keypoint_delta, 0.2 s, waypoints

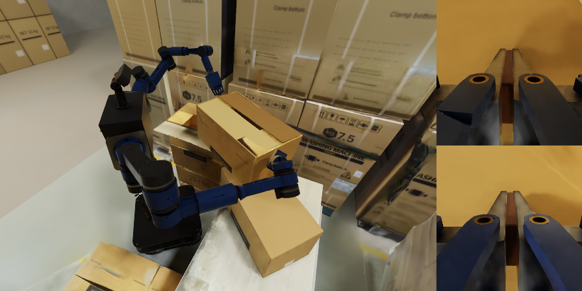R 256 655 654, 19 65 74, -48 71 -51, 0. L 26 653 1207, 39 82 -41, 80 -9 60, 0. Camera 1150, 0 66 75, 100 0 0

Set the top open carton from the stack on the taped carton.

R500499488502500500502500501 L506500488502498498501498499
